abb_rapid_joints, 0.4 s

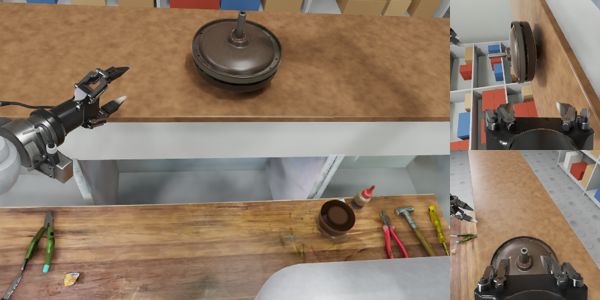R joints 59 64 -88 56 79 -30 -63, 653 -1 623, 18 66 -73, 97 -25 0, 49. L joints 80 -10 -33 -102 27 -26 -9, 542 307 446, 77 -61 -19, -9 19 -98, 76. Camera -9 203 996, 57 -12 -81, -8 -99 10
T_ROB_R: MoveAbsJ [59.4,64.5,-88.1,56.1,78.7,-30.0,-62.8], vmax, fine, tool0;
T_ROB_R: g_MoveTo 49.2;
T_ROB_L: MoveAbsJ [80.4,-10.3,-32.6,-101.6,26.6,-26.3,-9.4], vmax, fine, tool0;
T_ROB_L: g_MoveTo 76.0;

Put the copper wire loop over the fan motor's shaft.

Stop;
